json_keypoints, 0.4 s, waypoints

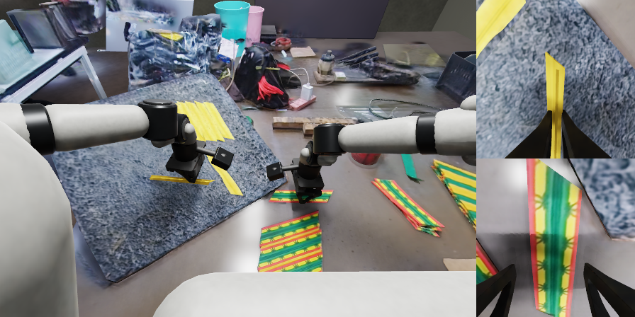R 477 -125 31, 1 2 -100, 100 1 1, 63. L 456 178 121, -1 -1 -100, -98 21 1, 8. Base. Camera 62 59 594, 70 0 -71, 0 -100 0
{"right": {"points": [476.9, -127.3, 151.4, 436.1, -125.6, 31.2, 518.9, -125.0, 31.7]}, "left": {"points": [457.4, 179.4, 240.7, 442.7, 181.4, 120.8, 470.1, 175.5, 120.7]}, "base": [0.0, 0.0, 0.000]}

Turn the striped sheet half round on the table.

{"right": {"points": [411.8, -107.3, 176.2, 371.0, -101.7, 56.0, 454.1, -111.5, 56.5]}, "left": {"points": [458.8, 179.0, 240.6, 445.9, 180.7, 120.9, 466.6, 176.1, 120.4]}, "base": [-0.4, 0.0, 0.001]}
